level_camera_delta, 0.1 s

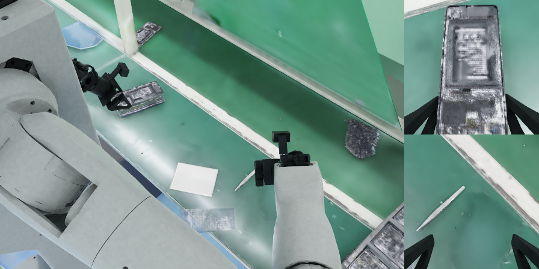R 205 900 577, -2 86 51, 100 0 5, 89. L -264 952 905, 54 80 27, 46 -1 -89, 75. Camera 997, 0 78 62, 100 0 0

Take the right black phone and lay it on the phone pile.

R496500498500496500501 L500500500500500500514
